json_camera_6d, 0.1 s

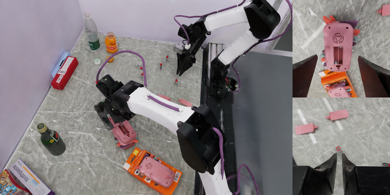R 155 -116 1047, -54 84 6, -77 -52 36, 12. L -101 87 852, -26 25 93, 81 -47 35, 85. Camera 850, 1 -59 -81
{"right": {"position": [0.155, -0.116, 1.047], "rotation": [-0.336, -0.152, -0.929, -0.773, -0.519, 0.365], "gripper": 0.012}, "left": {"position": [-0.101, 0.087, 0.852], "rotation": [-0.527, -0.846, 0.080, 0.810, -0.471, 0.350], "gripper": 0.085}}

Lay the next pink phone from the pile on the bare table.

{"right": {"position": [0.154, -0.116, 1.047], "rotation": [-0.337, -0.150, -0.930, -0.774, -0.518, 0.364], "gripper": 0.011}, "left": {"position": [-0.103, 0.103, 0.877], "rotation": [-0.523, -0.850, 0.065, 0.809, -0.470, 0.353], "gripper": 0.086}}
